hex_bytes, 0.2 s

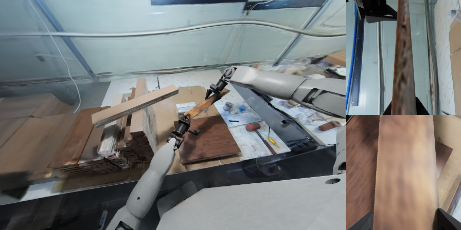R 264 490 522, -50 78 -39, -62 0 78, 55. L 104 509 395, 48 -1 88, 1 100 1, 16. Base. Head -25 52. Camera 825, 0 78 62, 100 0 0

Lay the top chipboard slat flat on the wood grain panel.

6FD77595E7E480C849D5B8439AD7C97EE8497EDFFF800800800800800
